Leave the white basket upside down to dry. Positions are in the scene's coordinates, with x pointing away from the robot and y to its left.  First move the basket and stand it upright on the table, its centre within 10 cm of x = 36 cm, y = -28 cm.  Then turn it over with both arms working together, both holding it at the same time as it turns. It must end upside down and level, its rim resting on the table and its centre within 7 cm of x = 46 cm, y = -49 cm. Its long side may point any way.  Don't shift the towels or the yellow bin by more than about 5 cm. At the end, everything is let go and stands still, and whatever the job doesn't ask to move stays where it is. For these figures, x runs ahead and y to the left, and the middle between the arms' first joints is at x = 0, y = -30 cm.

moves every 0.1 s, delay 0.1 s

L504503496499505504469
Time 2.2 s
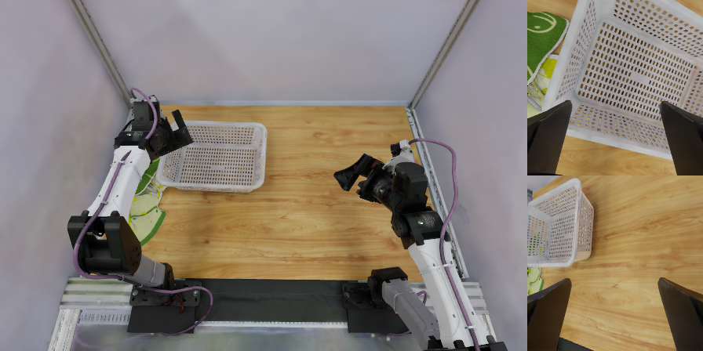C560 R557685357466544583582558502091 L431694392496573569592476530091

L508506493497511509469
L514510485495522517477
L518515479493530524500
L517517474492536529500
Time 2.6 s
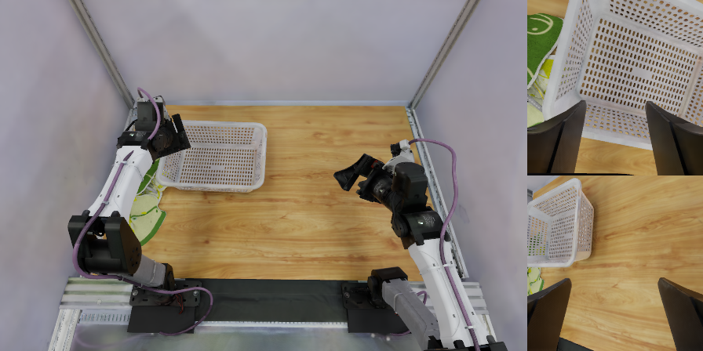C560 R557685357466544583582558502091 L434696390499574567597483520060

L514515473493538532500
L511510473495540533500
L510507474496540533500
L509506475497541532500
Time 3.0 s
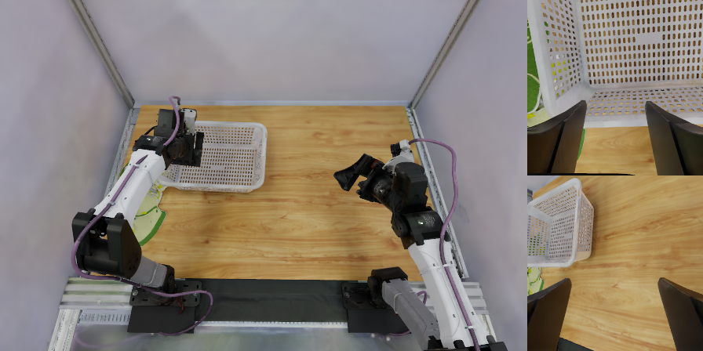C560 R557685357466544583582558502091 L441703382503580560598509483060

L508506476497541532500
L508508476497542532500
L508508476497542531500
L509507476498543531500
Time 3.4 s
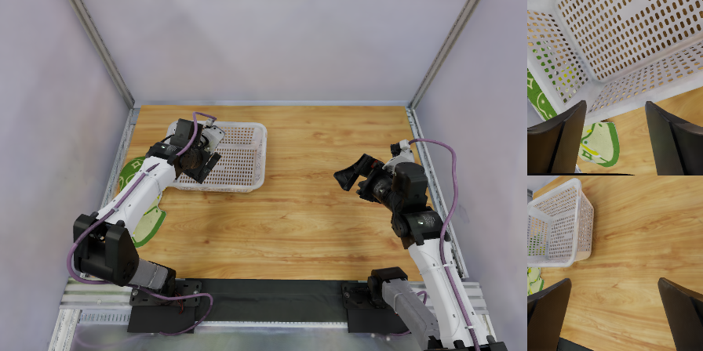C560 R557685357466544583582558502091 L447706375504584555577532445060

L508507477498542530500
L509506477499543530500
L509506478499543530500
L506505481500538527500
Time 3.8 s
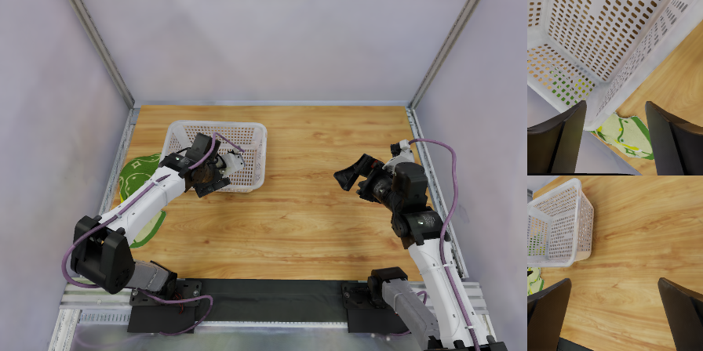C560 R557685357466544583582558502091 L451710368505587550537545418060

L504503485500533524500
L498500491501521516500
L495498496501512511500
L493497498501506506500
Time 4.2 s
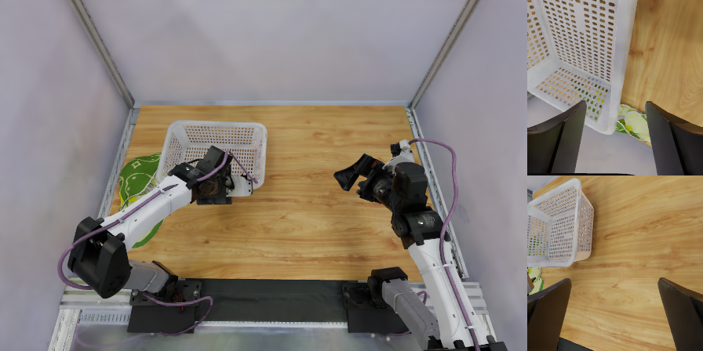C560 R557685357466544583582558502091 L454712364503588547502547412060

L494496498501503504500
L494497497501502503500
L495497496501501503500
L495498497
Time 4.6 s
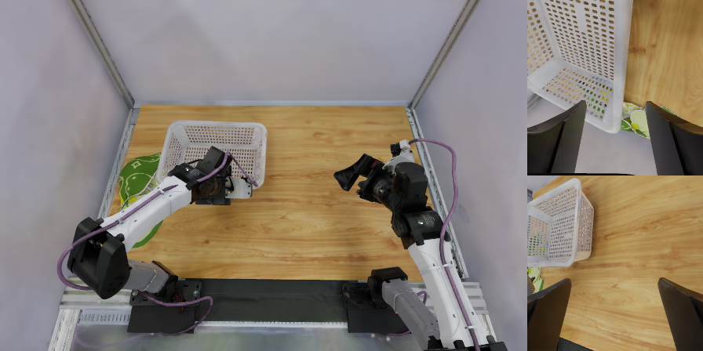C560 R557685357466544583582558502091 L454711364502588548497548412060

L496499498
L498501499
hold
hold
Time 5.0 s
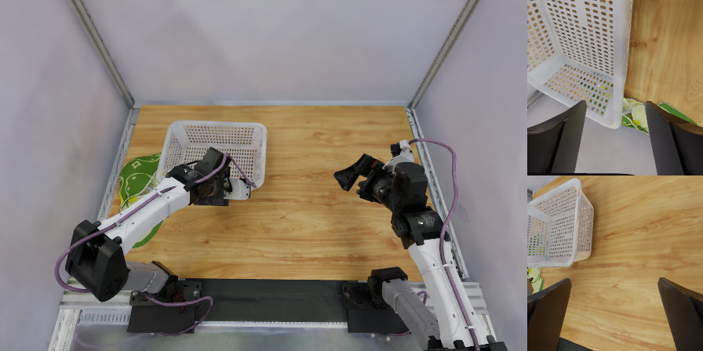C560 R557685357466544583582558502091 L452711363501588548496548413060

hold
hold
L501509505500500499484
L502518510500500499484
L502531518500501499489
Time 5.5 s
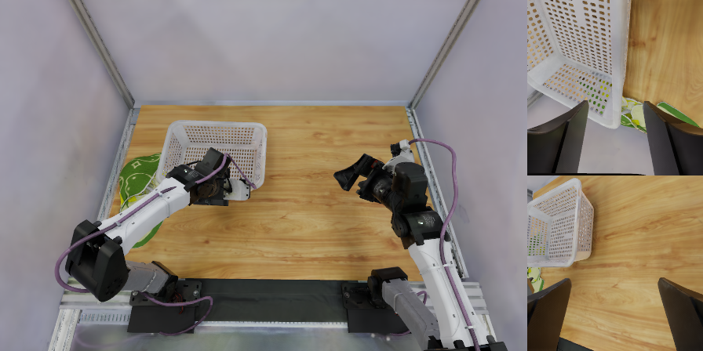C560 R557685357466544583582558502091 L452712363500588548495548412050

L505541526
L505541529
L507536529502501497500
L510523526503501495500
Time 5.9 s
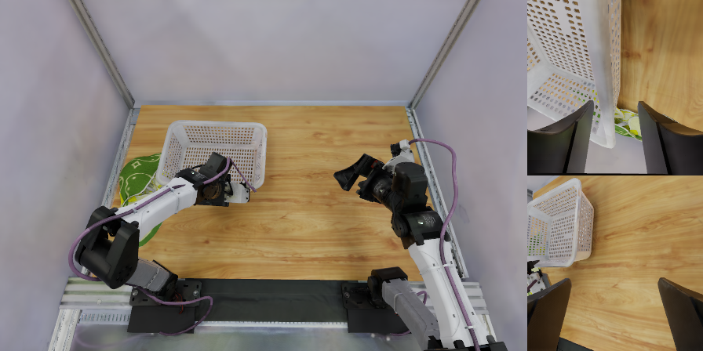C560 R557685357466544583582558502091 L450723367497589546494545411044

L510516523504501495500
L509511517503501495500
L507509512502501496500
L506507508501501496500
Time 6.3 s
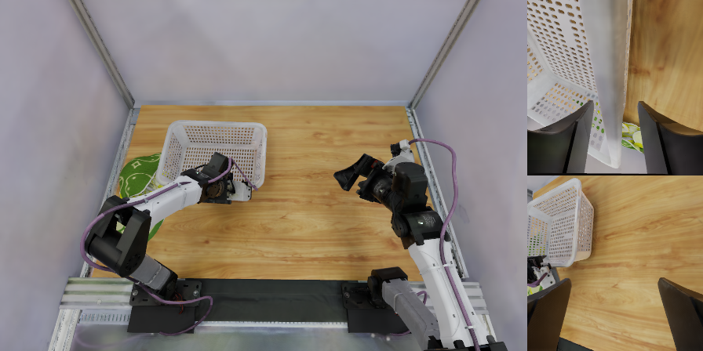C560 R557685357466544583582558502091 L452728371498588548494548412044

L505506506500501497500
L504507505499501497500
L503506505499501497500
L503507505499500497500
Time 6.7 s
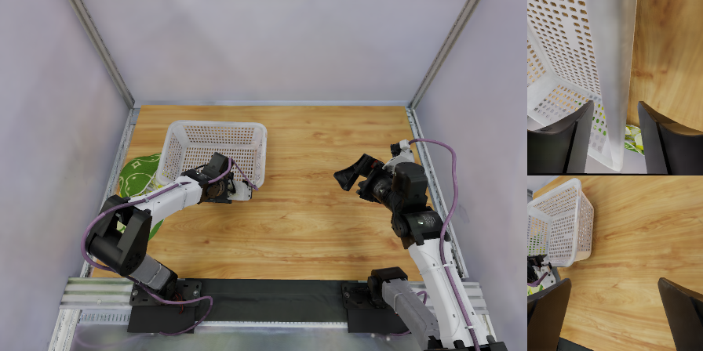C560 R557685357466544583582558502091 L452728372499587549494549413044

L503505504
L503503502
L503500501
L501499501
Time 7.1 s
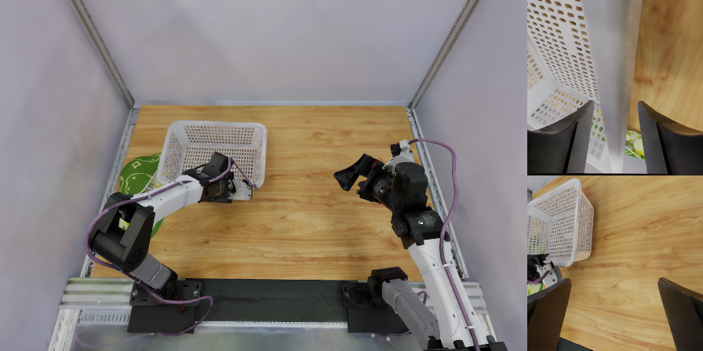C560 R557685357466544583582558502091 L453730373501588548494548412044

hold
hold
L500499500500500500460
L500499500500500500460
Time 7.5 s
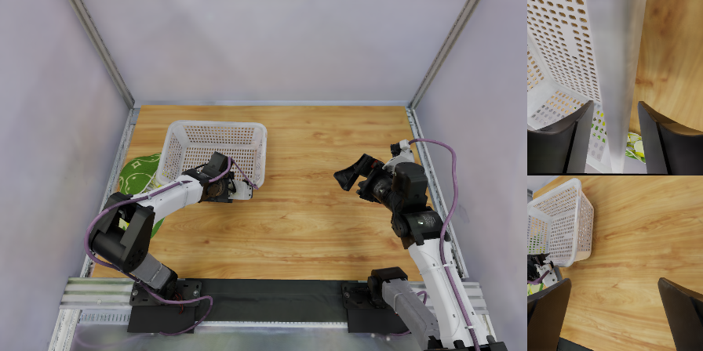C560 R557685357466544583582558502091 L453730373502588548494548413038

L500499500500500500469
L500497501501500500489
L499497502501500500489
L499497502501500500489
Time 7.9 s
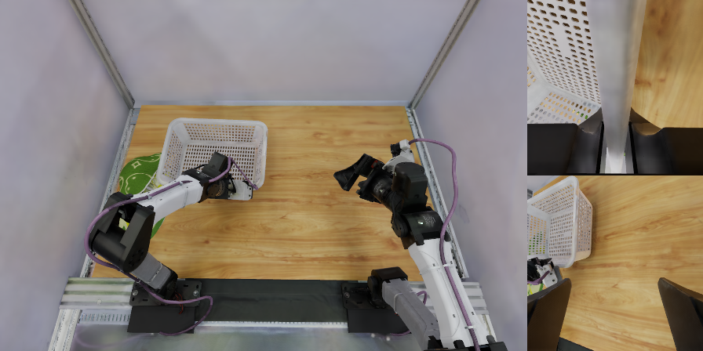C560 R557685357466544583582558502091 L453730373502588547494547412011

L501490501
L502484501
L509470499
L517456499
L539453496504500499490
L557456492505500498490
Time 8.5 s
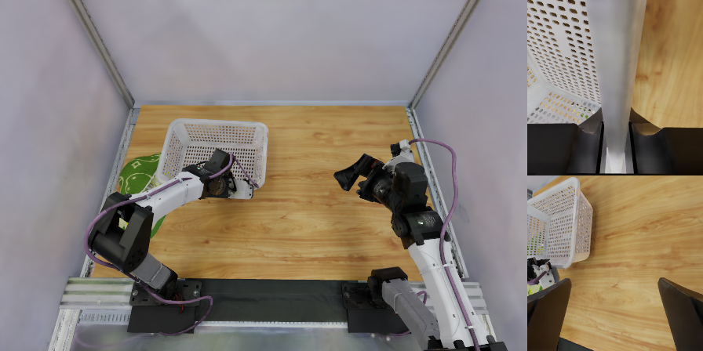C560 R557685357466544583582558502091 L455726371501590544493544410011

L567470486505499499490
L567485484503497501490
L562498484502494503490
L560502485502493503490
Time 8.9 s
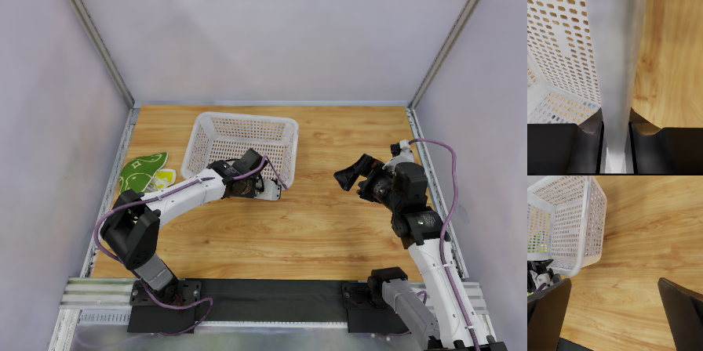C560 R557685357466544583582558502091 L478719367507589545489546412011

L552504489504493502490
L546505493506493501490
L528510498507493501490
L516513502507494501490
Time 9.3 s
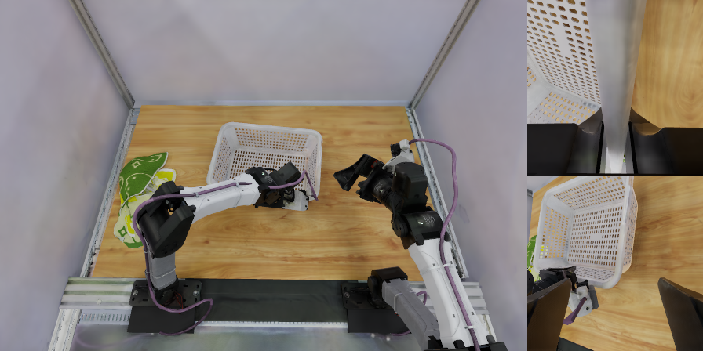C560 R557685357466544583582558502091 L497724361505590543488543410011

L506511505507494500490
L504508509508495499490
L503506508508496500490
L501505507507497501490
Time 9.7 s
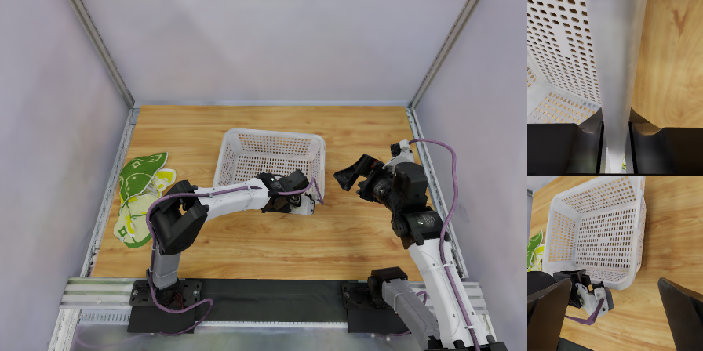C560 R557685357466544583582558502091 L500729360504590543490543410011

L501503506506497501490
L500502504505497501490
L500502503504498500490
L501502503504498500490
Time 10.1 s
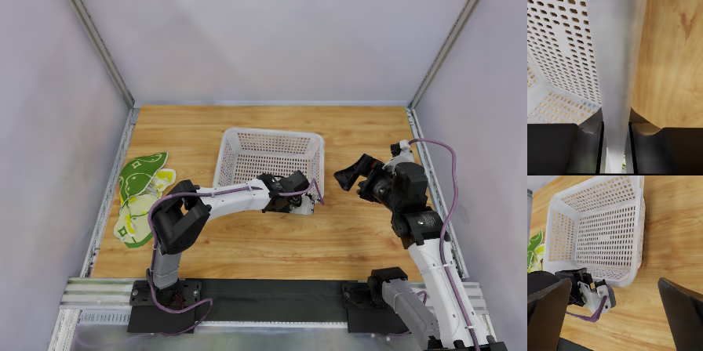C560 R557685357466544583582558502091 L500730361503589545491545411011

L500502503504498500490
L501502502504498500490
L501502502503498500490
hold
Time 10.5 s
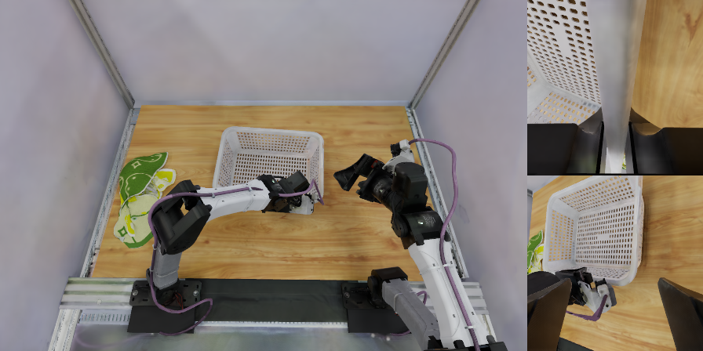C560 R557685357466544583582558502091 L499730362503588547492547412011

R500500500500500500460 L501501501501499500525
R500500500500500500460 L500501500500500500525
R500500500500500500460 L500501499499500501522
R500500500500500500481 L497501497498501502500
